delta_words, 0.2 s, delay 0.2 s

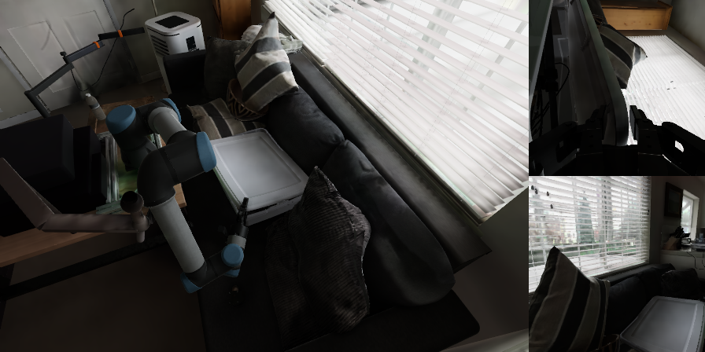R -91 942 643, 19 -21 96, 1 -98 -21, 26. Camera 1180, -1 76 65, 100 1 0

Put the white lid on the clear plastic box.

R left 7 down 14 near 25 tipnear 4 tipleft 1 open 1
